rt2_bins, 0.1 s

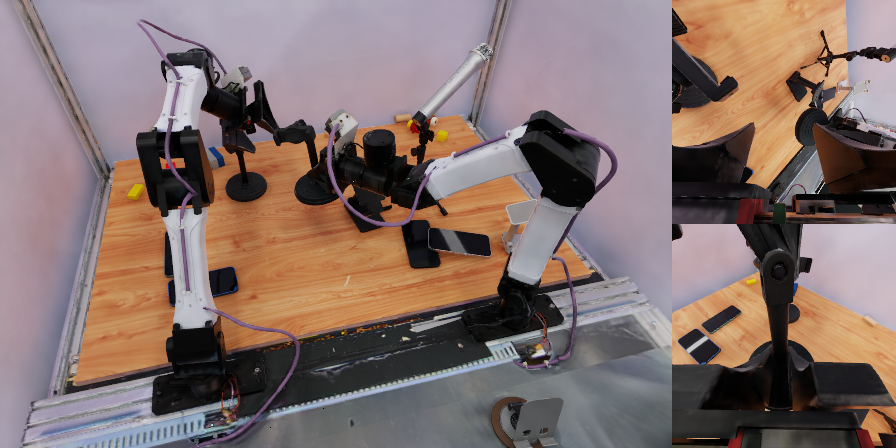R 334 34 200, 76 64 -12, 64 -76 4, 17. L 455 127 218, 22 -71 -67, -37 -70 61, 85. Camera -403 163 779, 69 -16 -70, -23 -97 0

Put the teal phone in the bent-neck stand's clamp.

0 136 136 116 129 127 128 255 127 144 119 140 133 135 0
